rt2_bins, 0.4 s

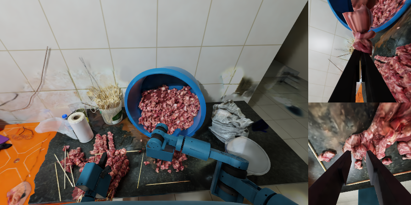R 442 -36 40, 1 1 -100, -24 -97 -1, 25. L 393 227 199, 100 -8 0, -3 -33 -94, 2. Base. Camera 60 0 798, 77 -1 -63, 0 -100 1

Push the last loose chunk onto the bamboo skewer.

0 128 129 113 128 128 129 176 128 128 128 128 128 128 255 128 128 128
